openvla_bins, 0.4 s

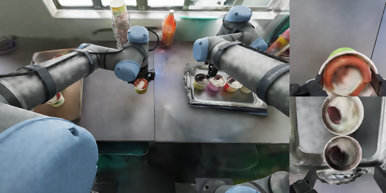R 328 -135 769, 1 49 87, -11 87 -48, 87. L -20 -65 774, 1 49 87, 99 -14 7, 69. Camera 748, -1 -49 -87

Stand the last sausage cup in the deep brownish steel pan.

128 128 128 128 128 128 255 85 131 109 128 128 128 200
